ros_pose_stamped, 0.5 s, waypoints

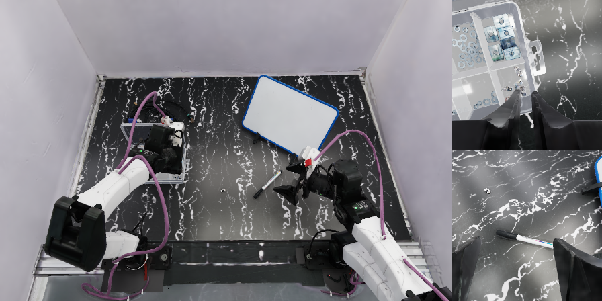R 206 -142 137, 50 82 -27, 85 -53 -2, 77. L 280 193 76, 54 -20 -82, -21 -97 11, 13. Camera -182 29 957, 51 0 -86, 0 -100 -1
right_pose: {position: {x: 0.2060, y: -0.1424, z: 0.1369}, orientation: {x: -0.699, y: -0.382, z: -0.525, w: 0.299}}
right_gripper: {position: 0.0773}
left_pose: {position: {x: 0.2803, y: 0.1930, z: 0.0763}, orientation: {x: 0.950, y: -0.084, z: 0.290, w: 0.082}}
left_gripper: {position: 0.0129}

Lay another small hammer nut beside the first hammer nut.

right_pose: {position: {x: 0.2060, y: -0.1424, z: 0.1369}, orientation: {x: -0.700, y: -0.382, z: -0.524, w: 0.299}}
right_gripper: {position: 0.0778}
left_pose: {position: {x: 0.2858, y: 0.2000, z: 0.0643}, orientation: {x: 0.950, y: -0.070, z: 0.297, w: 0.068}}
left_gripper: {position: 0.0130}
